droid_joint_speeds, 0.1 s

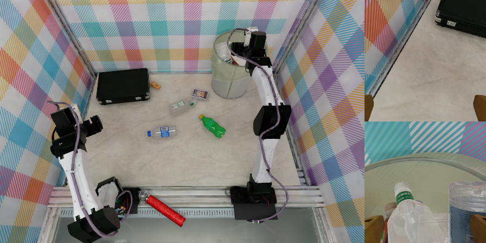R joints 1 127 127 -22 0 -1, 651 -293 301, 93 1 -37, 2 -100 2, 79. L joints 25 50 59 -53 1 0, 235 415 253, 65 30 -70, 42 -91 0, 92. Camera -159 -1 970, 50 1 -87, 0 -100 -2

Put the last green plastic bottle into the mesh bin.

[0.02, -0.20, 0.02, -0.60, -0.01, -0.11, 0.14, 0.00, 0.00, 0.00, 0.00, 0.00, 0.00, 0.01]
